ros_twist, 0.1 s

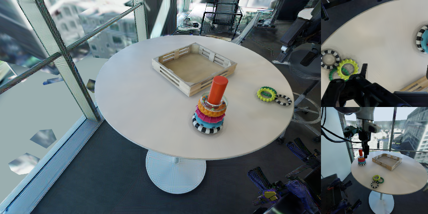R 431 -22 209, 0 25 -97, 34 91 23, 88. Camera 267 492 453, 60 -32 -73, -48 -88 -2

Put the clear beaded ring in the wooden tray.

twist: {linear: {x: 0.092, y: 0.153, z: -0.043}, angular: {x: 0.36, y: 0.60, z: -1.07}}
gripper: {position: 0.088}
